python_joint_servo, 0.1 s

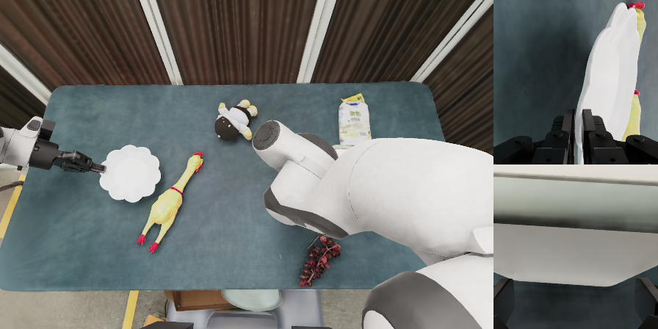R joints 6 21 8 -130 -46 133 97, 488 -215 63, -1 -50 -86, -100 1 0, 80. L joints 22 35 14 -104 -46 97 16, 504 418 106, -1 -76 -65, -1 -65 76, 5. Camera 215 -24 845, 39 2 -92, 3 -100 -1
right.servo_j([0.106, 0.369, 0.134, -2.277, -0.808, 2.322, 1.685])
right.gripper.move(0.080)
left.servo_j([0.382, 0.618, 0.250, -1.823, -0.803, 1.698, 0.286])
left.gripper.move(0.005)

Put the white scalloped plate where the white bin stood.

left.servo_j([0.380, 0.618, 0.250, -1.827, -0.805, 1.702, 0.285])
left.gripper.move(0.000)
